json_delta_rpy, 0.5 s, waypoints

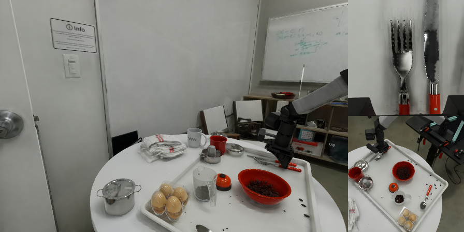R 398 -247 21, 14 1 -99, 19 -98 1, 30. Camera 347 613 424, 61 -75 -25, -77 -64 1

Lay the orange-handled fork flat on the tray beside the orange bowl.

{"arm": {"position": {"x": 1.9, "y": 5.6, "z": -5.0}, "rotation": {"roll": 1.0, "pitch": -0.6, "yaw": 0.0}, "grip": 0.00}}
